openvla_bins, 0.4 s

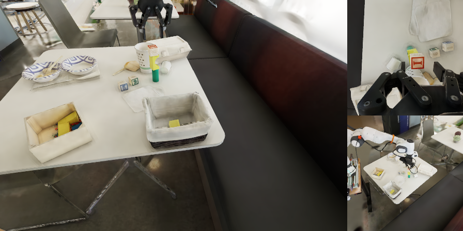R -74 -283 605, -2 73 68, -93 23 -28, 59. Camera 408, 2 -72 -69

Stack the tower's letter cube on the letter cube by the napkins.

128 128 128 128 128 128 169
